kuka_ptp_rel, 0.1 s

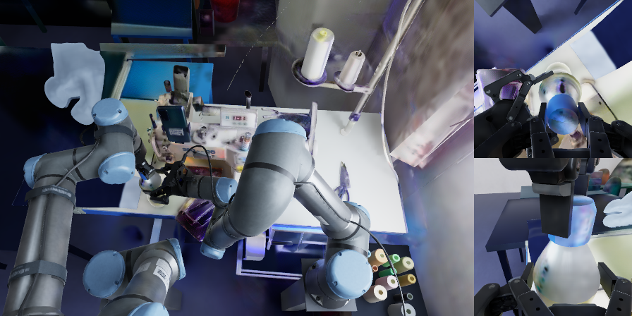R joints -17 -130 -123 55 92 -2, 312 277 162, 25 92 -30, 97 -26 0, 77. L joints -75 -61 -129 -80 91 -126, 309 276 236, 0 1 -100, 64 76 1, 40. Camera -125 -21 1065, 51 0 -86, 0 -100 1

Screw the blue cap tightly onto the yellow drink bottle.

R: GRIP(36.8)
L: PTP_REL {A1 0.16, A2 0.06, A3 -0.02, A4 -0.03, A5 -0.15, A6 2.20}
L: GRIP(0.9)
